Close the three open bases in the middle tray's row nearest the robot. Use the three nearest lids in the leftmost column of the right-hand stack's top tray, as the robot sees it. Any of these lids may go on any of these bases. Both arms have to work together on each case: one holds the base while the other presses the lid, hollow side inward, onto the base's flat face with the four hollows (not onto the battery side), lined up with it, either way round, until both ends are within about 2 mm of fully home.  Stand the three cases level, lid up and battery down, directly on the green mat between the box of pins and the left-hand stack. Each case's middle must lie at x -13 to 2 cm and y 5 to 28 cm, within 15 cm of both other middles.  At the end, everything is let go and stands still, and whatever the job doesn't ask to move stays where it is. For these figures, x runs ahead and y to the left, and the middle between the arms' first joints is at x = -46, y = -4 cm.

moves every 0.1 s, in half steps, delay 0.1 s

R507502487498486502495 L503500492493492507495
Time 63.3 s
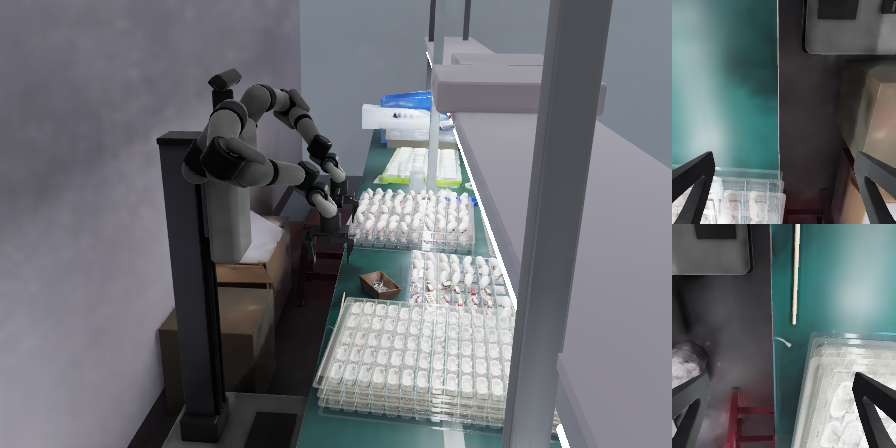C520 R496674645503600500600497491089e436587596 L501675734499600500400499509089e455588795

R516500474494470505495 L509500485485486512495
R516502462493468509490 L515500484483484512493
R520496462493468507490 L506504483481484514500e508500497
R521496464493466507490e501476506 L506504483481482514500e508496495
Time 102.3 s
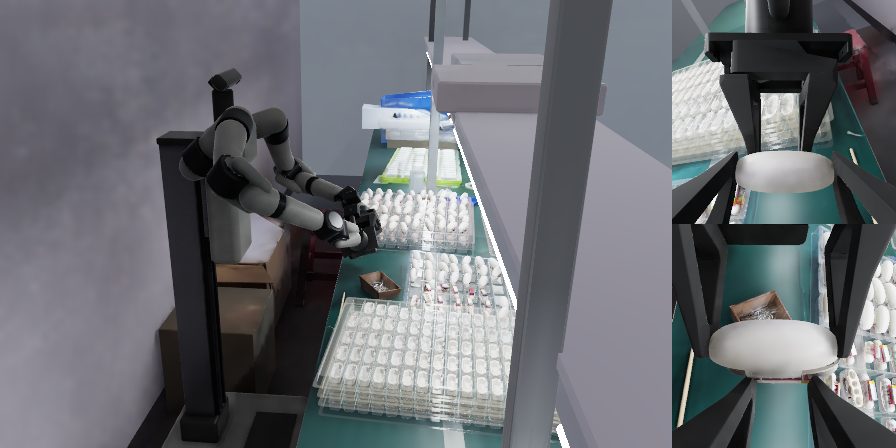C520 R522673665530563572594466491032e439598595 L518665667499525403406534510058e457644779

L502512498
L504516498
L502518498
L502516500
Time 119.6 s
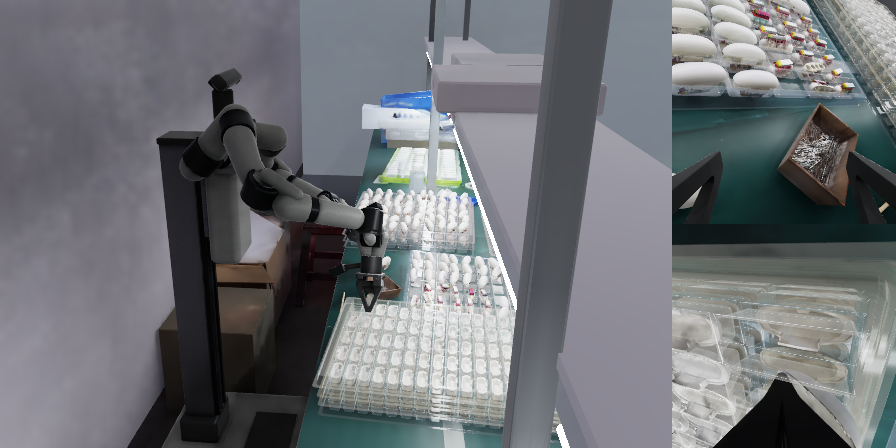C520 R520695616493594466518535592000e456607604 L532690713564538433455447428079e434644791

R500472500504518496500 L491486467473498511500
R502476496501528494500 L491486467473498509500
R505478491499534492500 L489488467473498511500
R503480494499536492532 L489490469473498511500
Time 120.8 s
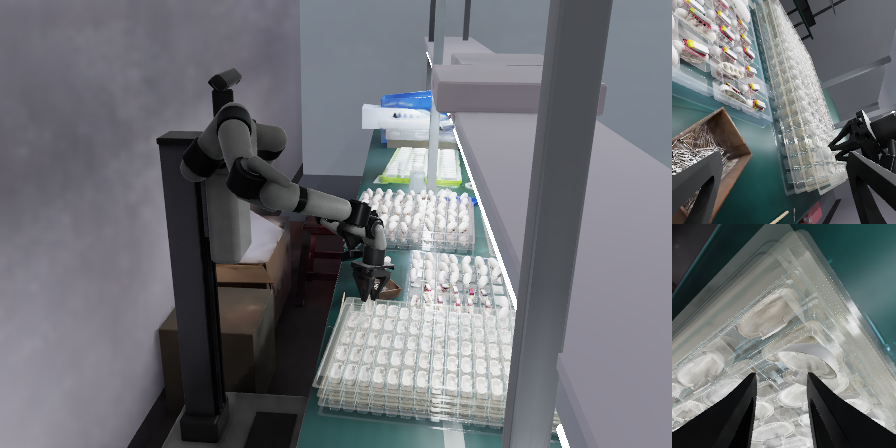C520 R521688618489598483579519559031e449599599 L527682695561512422474410465079e430653783

R500486498503536492500 L489490469475496511500
R500488500503536494500 L491490471475496511500
R500488502503536494500 L491490473473498511500
R501492506505534491500 L493490473473498511500
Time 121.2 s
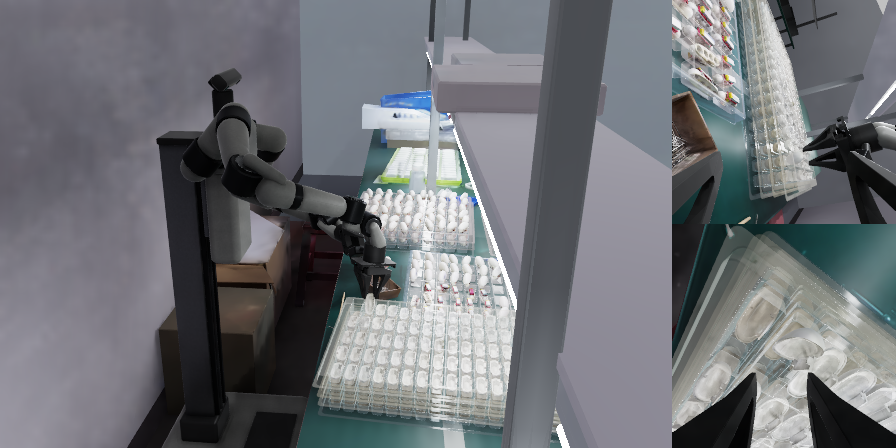C520 R522686618491599489593512536031e446598598 L525679688562503422482403482079e428657778

R501494506505534491500 L491492471475498513500
R498498504503536494500 L489492471475496513500
R497500508504536496500 L491490471473496511500
R499500510506532495500 L491492473475496511500
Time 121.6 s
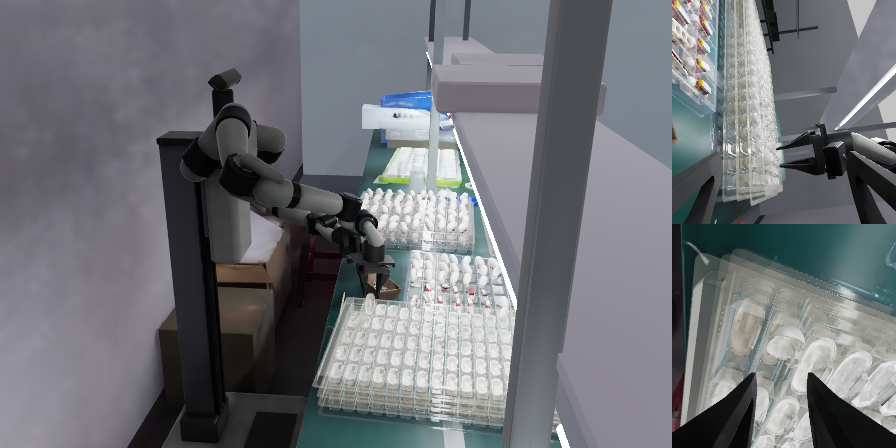C520 R522685619495600493599506514031e445598597 L523677683563496422489401496079e427660774

R501498508506526495500 L494494479481498510500
R501496506504522496500 L496494484483498508500e499506490
R502494502502512496500 L497498492490498503500
R502492500502510498500 L499500494492498503500
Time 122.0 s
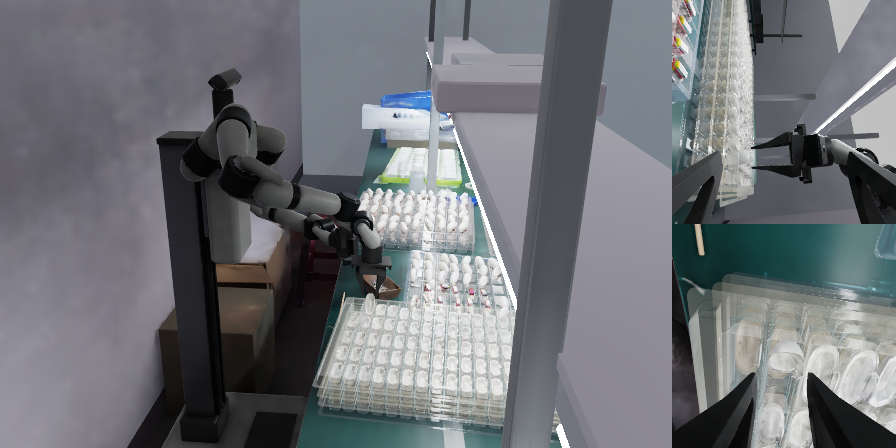C520 R522686621497600497600503496031e445599597 L521676679564490424495401509079e425662771

R502492500502512498500 L501496492492498503500
R504492502500512496500 L499496490490498505500
R506492503502512496500 L497498490490498505500
R504494504502512498500 L497500492490498505500
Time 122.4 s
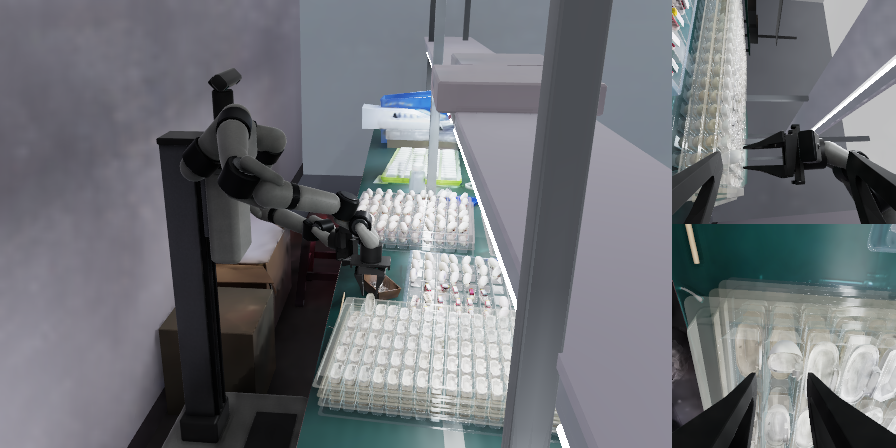C520 R522686621498600498599502488031e445599597 L521675677565487425497401514079e425663769

R504494502502512498500 L497500492490498505500
R504492504502506498500 L499500494494498503500
R505492506
R504492504
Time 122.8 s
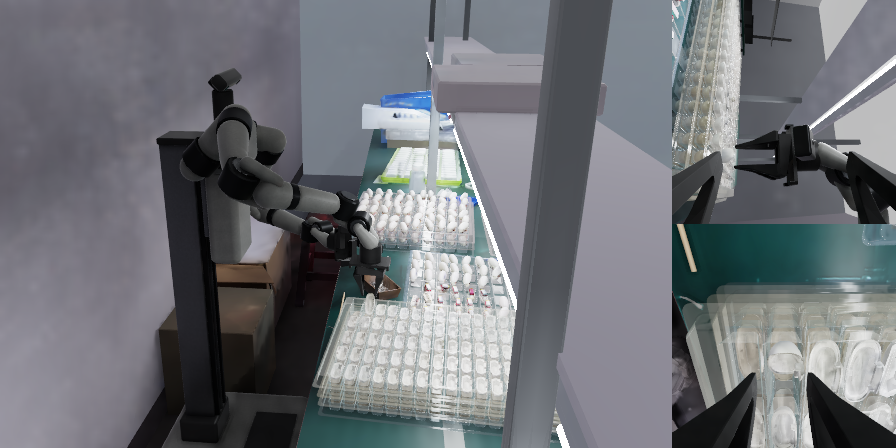C520 R521686621499600499598501482031e445599597 L521675676565485426499402518079e424664768

R504492502
R504492502
R504494500
R502496500
R502496500
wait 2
R500504500514492499500
R500508500526484497500
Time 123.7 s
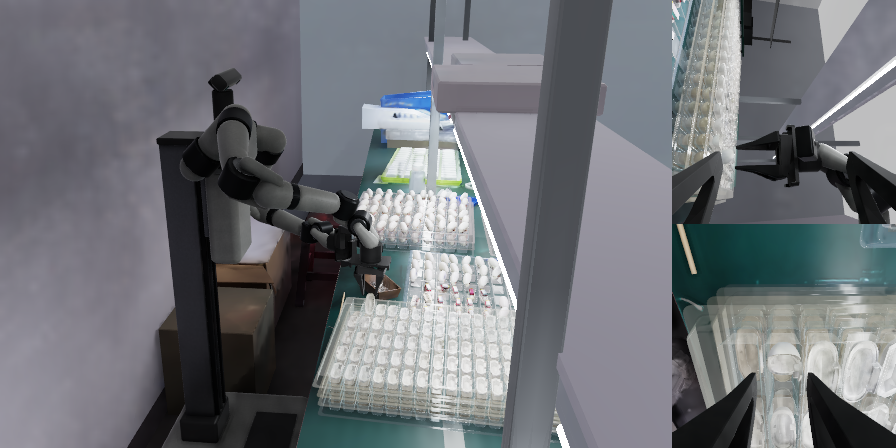C520 R523685624500600504599501486031e444599596 L521675676566485426499402519079e424664767

R495514488530482497500
R486524483528484499500
R491524491520490500500
R496520496512494501500
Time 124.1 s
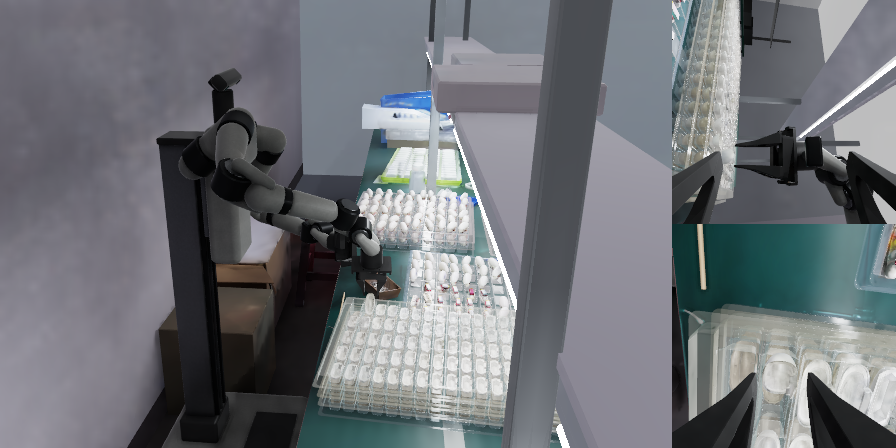C520 R522687622500597523600500497031e441600595 L521675676566485426499402519079e424664767

R496514500506496499500
R498514504
R498514504
R498516504
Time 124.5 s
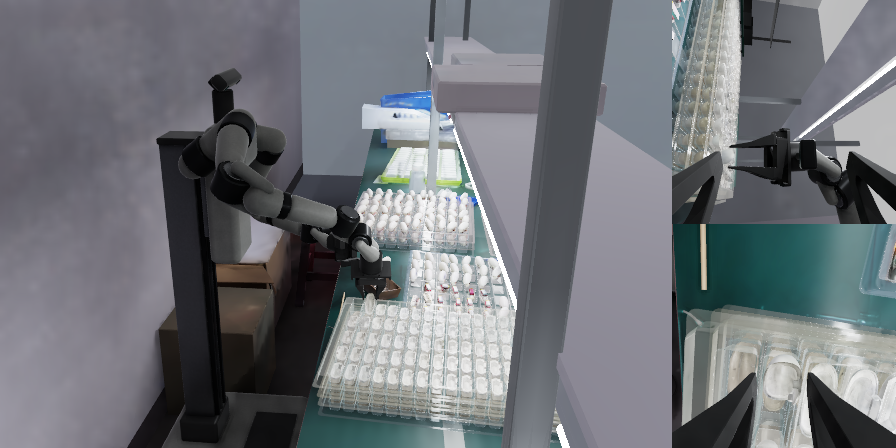C520 R522689622500597526600500498031e441601595 L521675676566485426499402519079e424664767

R498516500
R498514498
R498510498
R498508498
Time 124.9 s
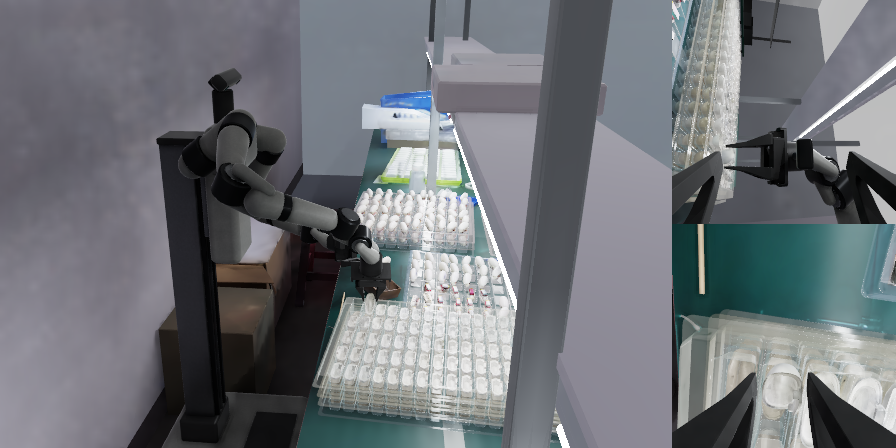C520 R522690623500597526600500498031e441602595 L521675676566485426499402519079e424664767

R498508498
R498506500
hold
hold
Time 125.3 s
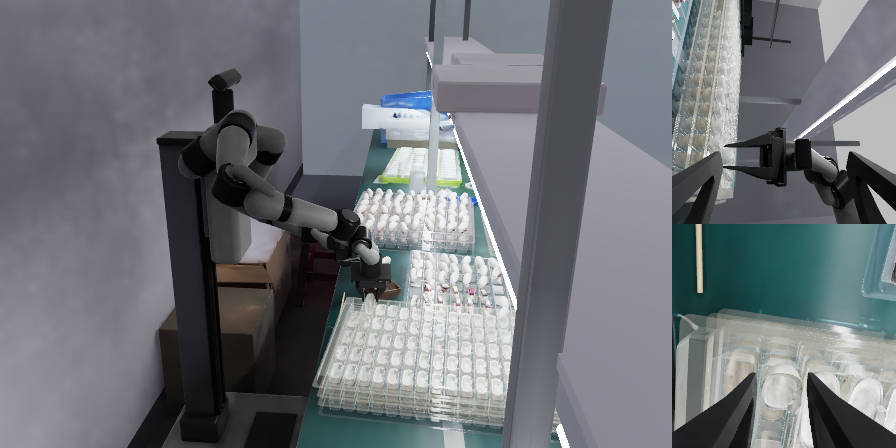C520 R522691623501597526600500498031e441603595 L521675676566485426499402519079e424664767

hold
R498502500500500500495
R498500500500500500495
R498500500500500502494
R498500500500500502494
R498500500500500500494
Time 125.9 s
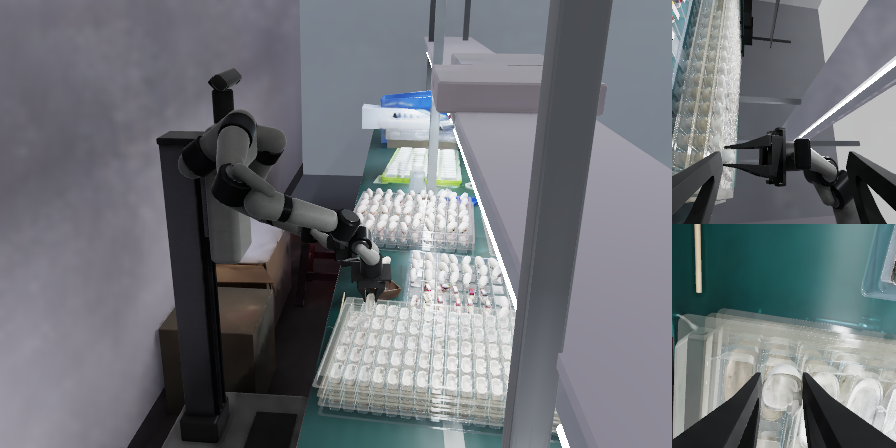C520 R522691623501597526600500498024e441603595 L521675676566485426499402519079e424664767

R500500500500500500494
R498500500500500500495
R498500500500500500495
R498500500500500502507
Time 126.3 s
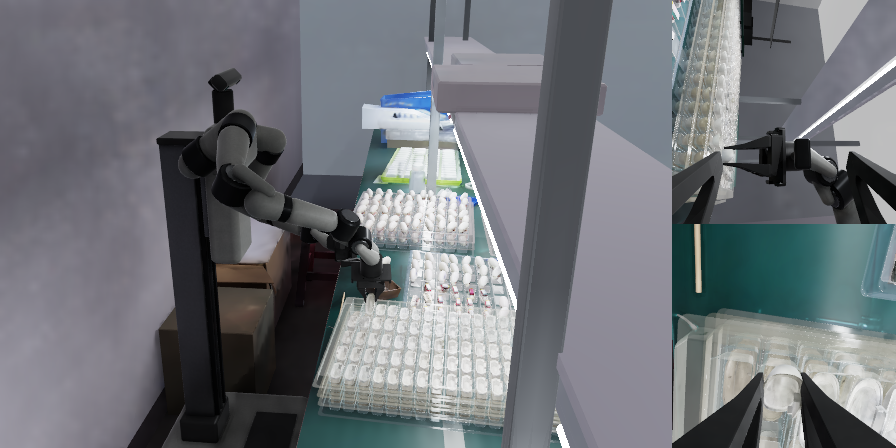C520 R522691623501597526600500498022e441603595 L521675676566485426499402519079e424664767

hold
hold
hold
R500494500 L493506491494500503500
R500488500 L486510479486500505500
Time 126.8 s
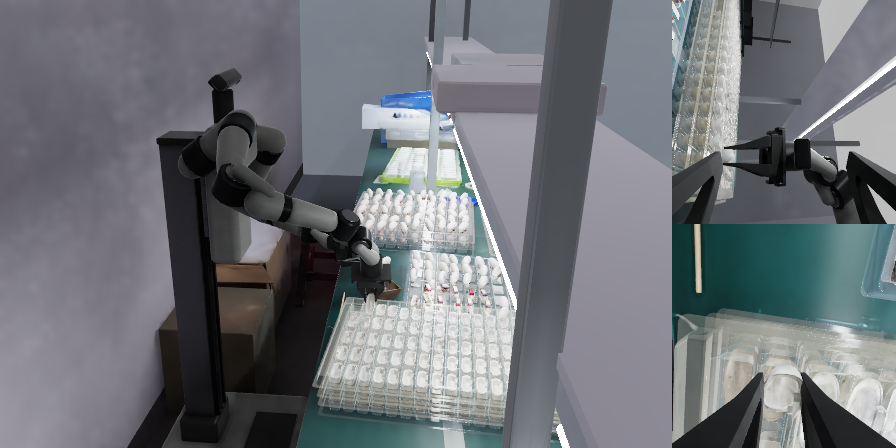C520 R522691623500597526600500499022e441602595 L521675675566484427499402520079e424664766

R500476500 L481516474483500508500
R500468500 L482514476485498508500
R505452514502502498500 L482512476485498508500
R507444527504504498500 L481512474483500508500
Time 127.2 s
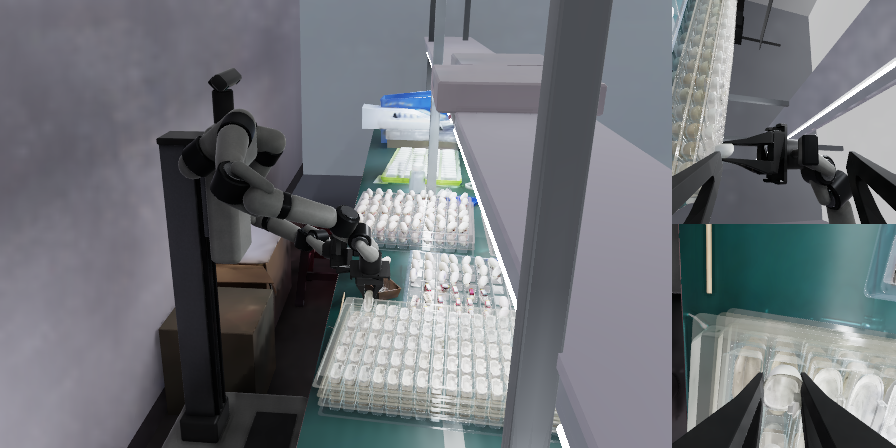C520 R521686624499596527600501498022e440600594 L517678670568479430504405532079e421666762

R509454549512508497500 L486514477485500508500
R510468561516512496500 L486510479486500505500
R510480555514510497500 L488504483490500503500
R508484560516510496500 L496502484490500505500
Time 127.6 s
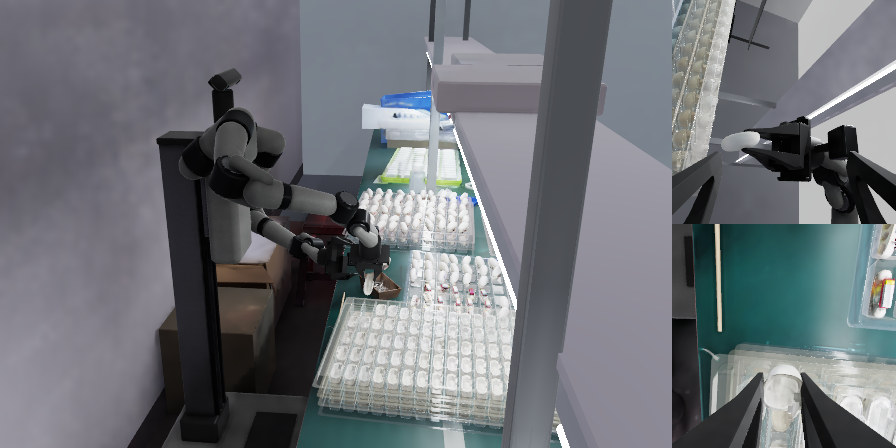C520 R522680634502594535600501492022e440598594 L514680666570476432508409540079e420668758

R511482567518512494500 L502498484488500505500
R509482565518510494500 L504496483488500503500
R506490540512508497500 L501496490494500501500
R507492529508508497500 L505496491496502500500
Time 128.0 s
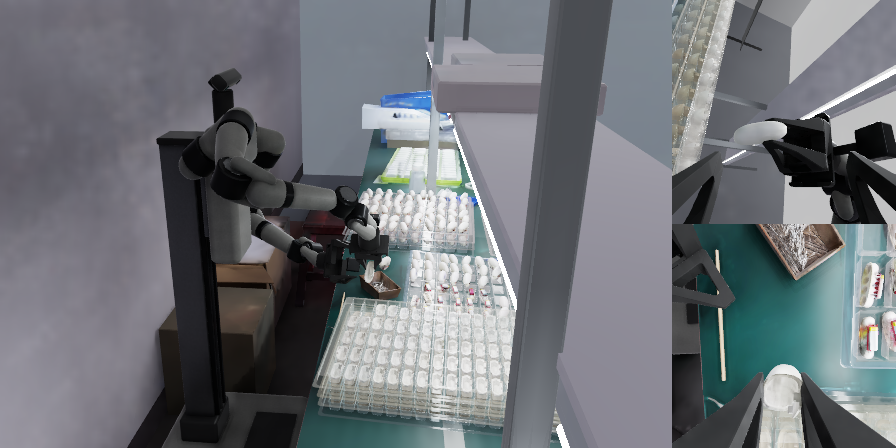C520 R523676645507590544599500486022e441599595 L515681664571474434510412546079e419669755

R507492531508508497500 L507494491494502503500
R506492538510504497500 L507494491494500503500
R507494527508504499500 L507490493
R506496521506506499500 L508494495496502500500
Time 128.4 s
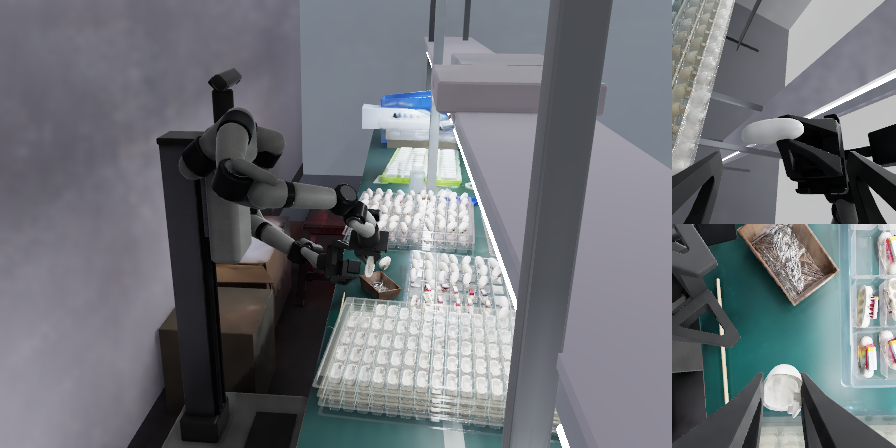C520 R524675651509587548598500482022e441600595 L515680663572473436512414549079e420669753

R506494518506506497500 L506496495
R506494516504504498500 L506494495
R505496512 L506494497
R507496513504504498500 L504496498498500498500
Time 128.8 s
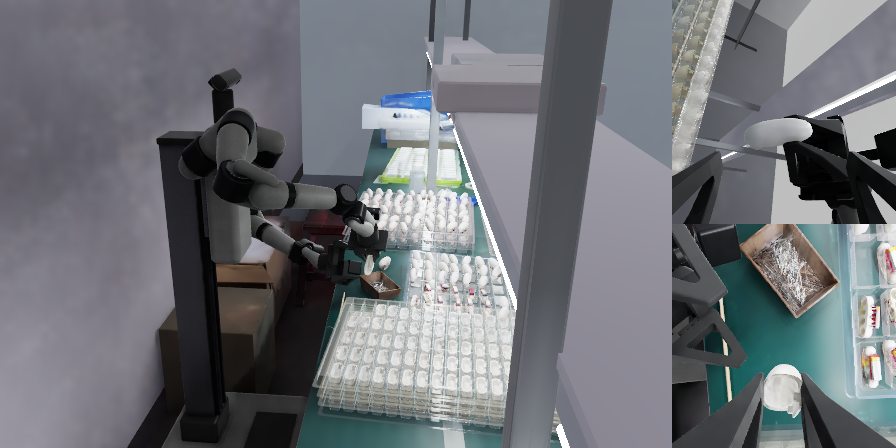C520 R524675654510586550598501480022e442601595 L516680662572473436512414550079e420669752

R507494513506504497500 L504496496
R505496512 L504494496
R507494509 L502494496
R507494505 L502496498
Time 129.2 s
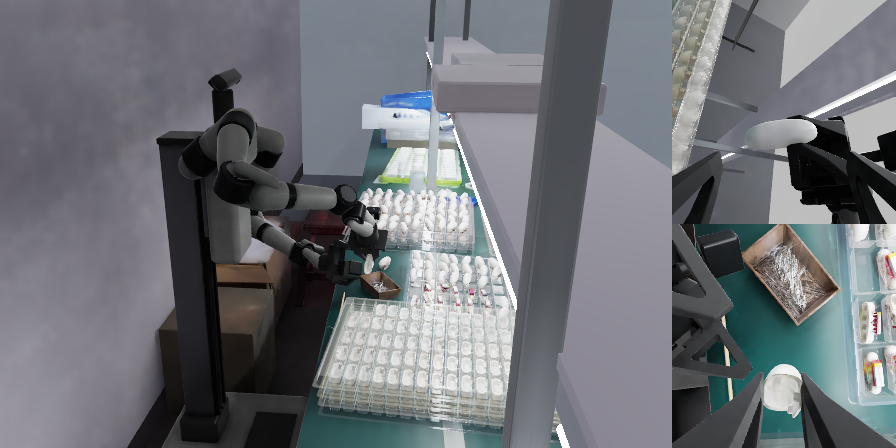C520 R523675656510585552598501479022e442601595 L517680662572472437512415551079e421669751

R508494503 L502496498
R508494501
R508494501
R508494499
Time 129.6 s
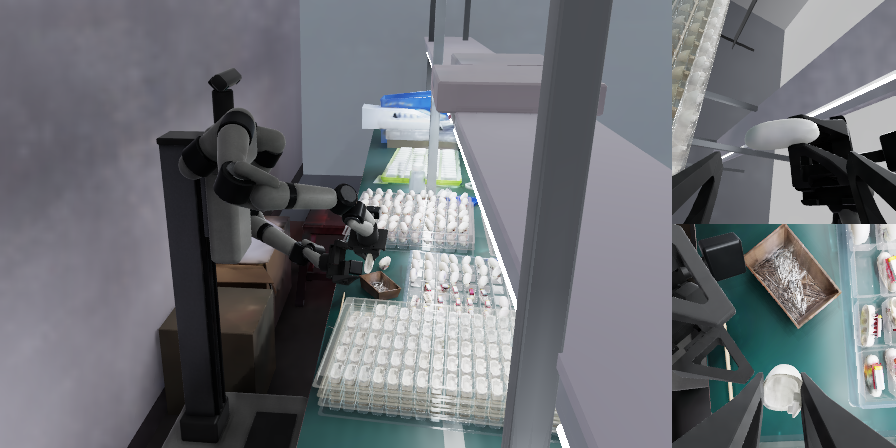C520 R524675656510585552598501479022e442601595 L517679661572472436512415551079e421669751

R506494499
R504498500
hold
hold
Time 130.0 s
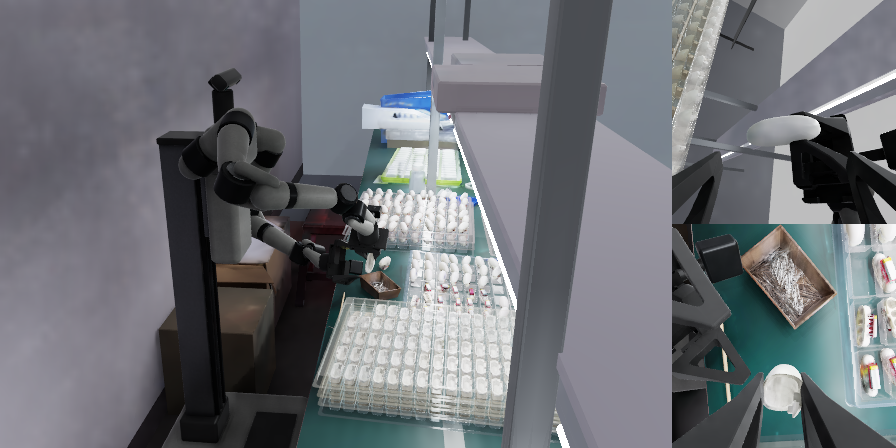C520 R524674656511584552598500478022e442601595 L517679661572471436512415551079e423669752

L509496493498510504500
L519492484497520508500
L528488481497520506500
L528488483496514504500
L519494490500508504500
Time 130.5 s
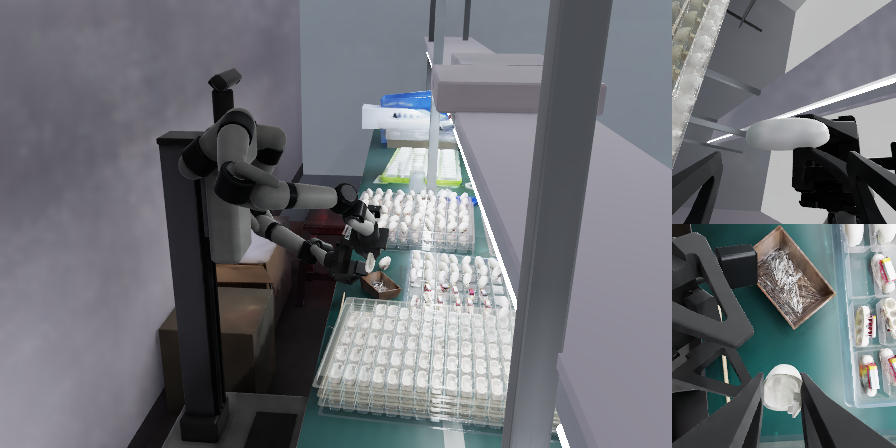C520 R524674656511584552598500478022e442602595 L520678657564472428523418552079e428669751

L515494490
L513496491
L513496489
L511498493
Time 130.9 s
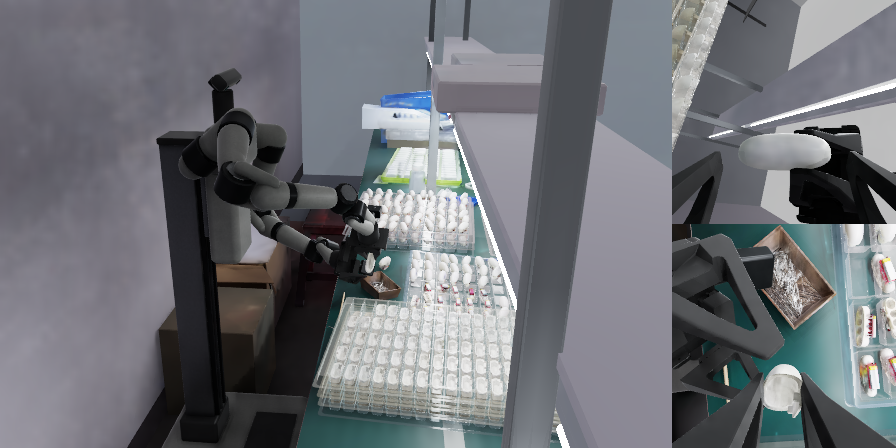C520 R524674656511584552598500478022e442602595 L523676656563473427524417551079e432669750

L508500495
L506502495
L505500493
L507500491e498504484
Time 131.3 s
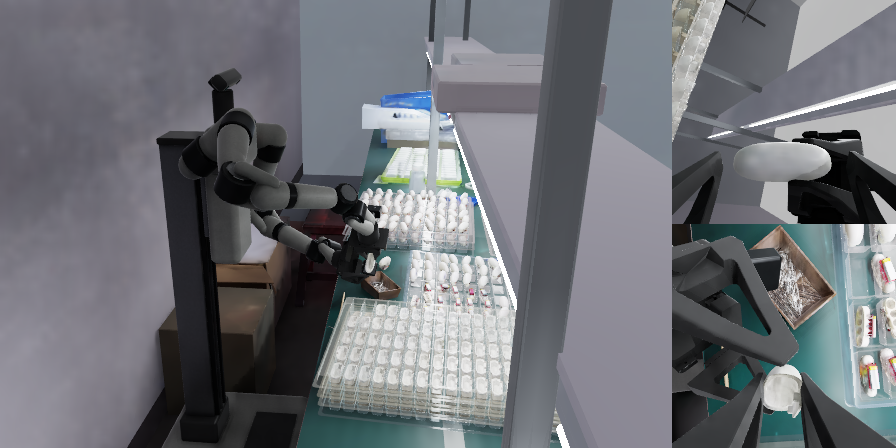C520 R524674656511584552598500478022e442602595 L524676654563473427524418551079e433669748

L507500491e498504482
L504500496
L500508502
L498510502
